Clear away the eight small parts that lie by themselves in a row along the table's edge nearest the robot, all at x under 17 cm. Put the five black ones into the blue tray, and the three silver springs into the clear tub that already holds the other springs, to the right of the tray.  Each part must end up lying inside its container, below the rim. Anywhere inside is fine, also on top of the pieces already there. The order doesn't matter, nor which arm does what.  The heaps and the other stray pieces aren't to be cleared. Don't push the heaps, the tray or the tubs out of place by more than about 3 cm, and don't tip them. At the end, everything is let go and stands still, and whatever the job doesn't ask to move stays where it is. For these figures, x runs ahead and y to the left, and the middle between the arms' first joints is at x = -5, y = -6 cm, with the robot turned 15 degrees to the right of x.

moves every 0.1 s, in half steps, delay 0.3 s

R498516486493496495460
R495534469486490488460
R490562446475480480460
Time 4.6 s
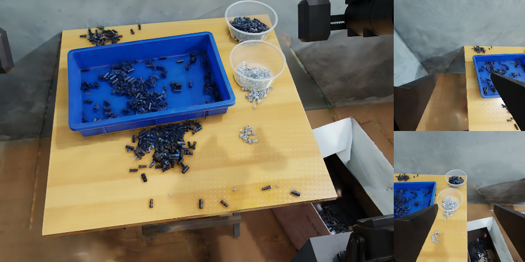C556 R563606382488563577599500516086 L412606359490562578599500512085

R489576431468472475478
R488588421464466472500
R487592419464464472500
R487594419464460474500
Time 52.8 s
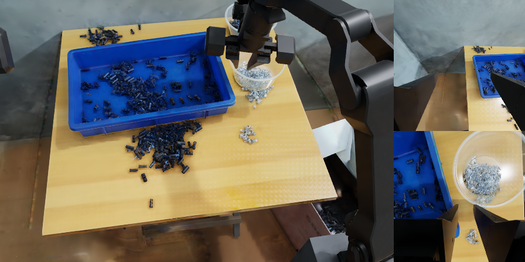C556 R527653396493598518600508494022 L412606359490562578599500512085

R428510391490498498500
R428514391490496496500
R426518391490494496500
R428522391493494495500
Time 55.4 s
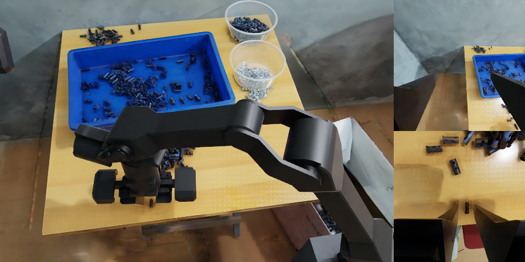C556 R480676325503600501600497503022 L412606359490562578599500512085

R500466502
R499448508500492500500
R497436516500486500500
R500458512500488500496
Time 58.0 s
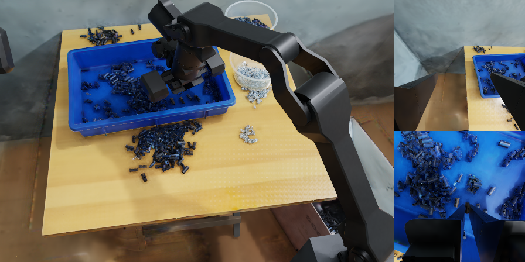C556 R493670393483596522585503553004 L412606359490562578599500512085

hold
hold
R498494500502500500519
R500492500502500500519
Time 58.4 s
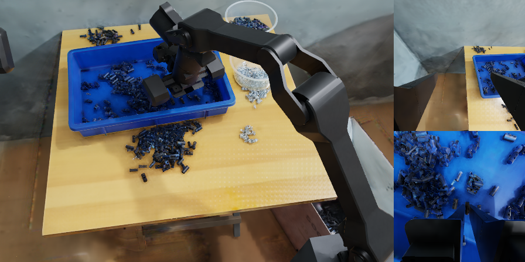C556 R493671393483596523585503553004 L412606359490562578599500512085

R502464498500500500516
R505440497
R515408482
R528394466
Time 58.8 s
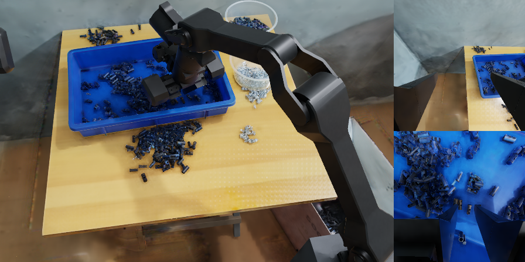C556 R493669393482596523584503553023 L412606359490562578599500512085

R540406454502500500523
R545428446502500500523
R540454454500500500511
R532464463
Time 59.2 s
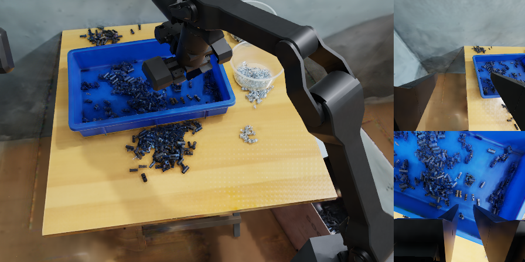C556 R498649387482596523585503553034 L412606359490562578599500512085

R517482480
R505494495
hold
hold
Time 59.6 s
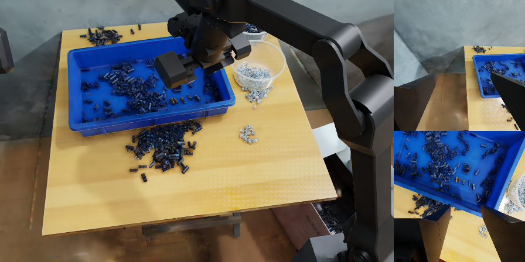C556 R504642380482596523585503553045 L412606359490562578599500512085

hold
hold
hold
hold
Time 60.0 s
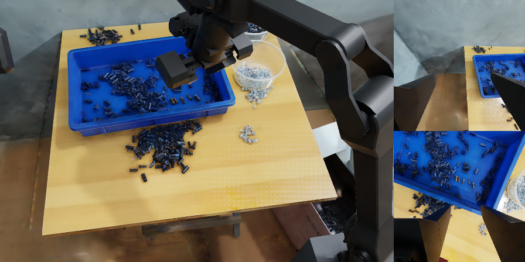C556 R504642380482596523585503553045 L412606359490562578599500512085

hold
hold
hold
hold
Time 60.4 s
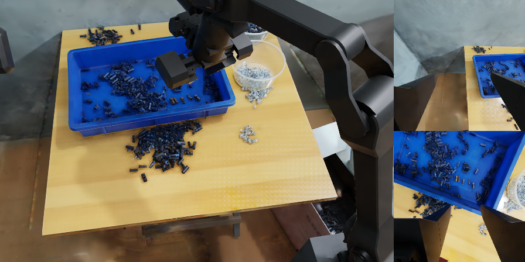C556 R504642380482596523585503553045 L412606359490562578599500512085

hold
hold
hold
hold
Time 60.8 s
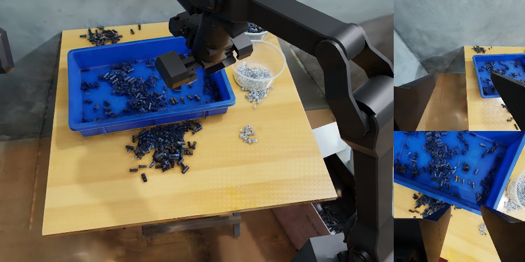C556 R504642380482596523585503553045 L412606359490562578599500512085

done
